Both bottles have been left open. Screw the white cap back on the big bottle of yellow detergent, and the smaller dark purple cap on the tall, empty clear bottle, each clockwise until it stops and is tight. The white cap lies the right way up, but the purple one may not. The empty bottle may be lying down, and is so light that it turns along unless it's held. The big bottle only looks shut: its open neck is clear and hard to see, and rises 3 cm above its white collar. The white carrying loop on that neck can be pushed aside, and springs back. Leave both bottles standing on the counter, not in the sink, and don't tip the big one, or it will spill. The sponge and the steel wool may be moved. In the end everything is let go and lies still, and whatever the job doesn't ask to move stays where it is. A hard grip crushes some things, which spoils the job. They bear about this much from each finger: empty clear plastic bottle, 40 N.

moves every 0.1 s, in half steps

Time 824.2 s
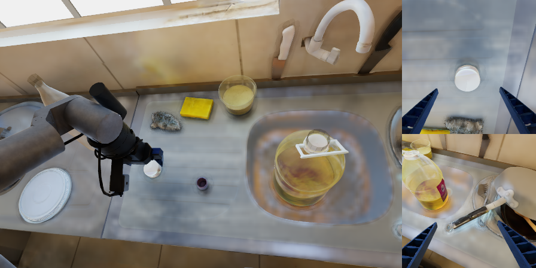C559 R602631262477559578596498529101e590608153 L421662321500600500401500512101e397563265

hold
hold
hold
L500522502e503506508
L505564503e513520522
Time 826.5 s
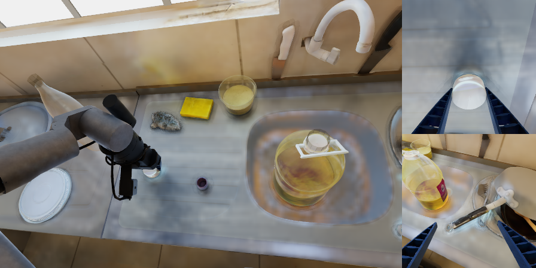C559 R602631262477559578596498529101e590608153 L422672321499600500401499512052e399566268

L502470500
L502470502
L502478502
L502490502
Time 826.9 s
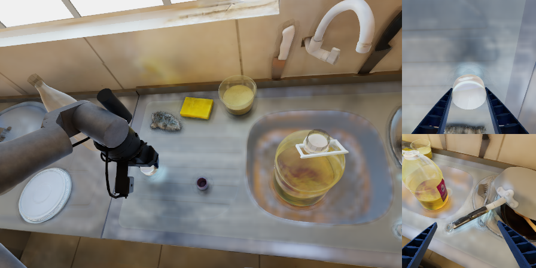C559 R602631262477559578596498529101e590608153 L422667321499600500401499512052e399564267

hold
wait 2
L494492503500498502490e502496500
L479468507497494506490e510484499
L458434516495486511490e520468497
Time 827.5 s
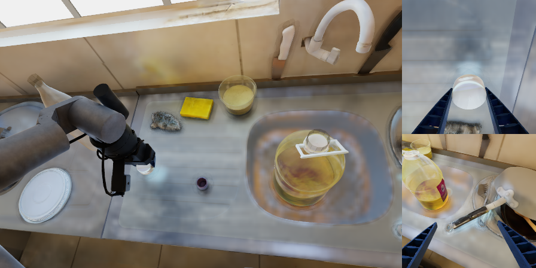C559 R602631262477559578596498529101e590608153 L419663321497600498400497508052e400561266

L447398523496480513490e527454492
L446366519498476512490e532444486
L454338514499476508490e535436477
L466318505502476502490e536432469
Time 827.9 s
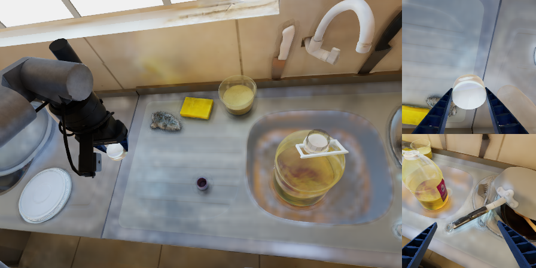C559 R602631262477559578596498529101e590608153 L409634323491599493401491492052e406550263

L479312495508476497490e533434459
L492320483511480492490e528440454
L499342476511484490490e524450456
L503376475511490492490e517464463
